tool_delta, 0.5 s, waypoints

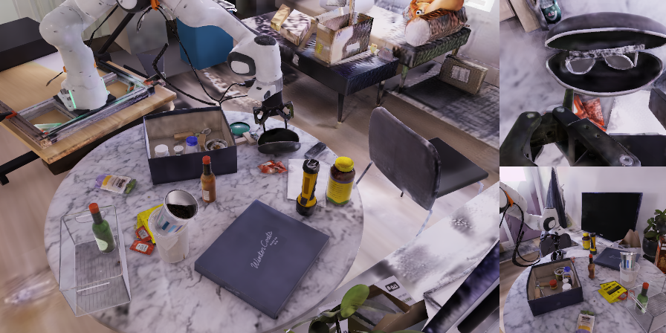R 98 855 1214, 14 99 1, 99 -14 8, 76. Camera 972, 0 65 76, 100 0 0

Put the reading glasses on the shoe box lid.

R513487583494499501499
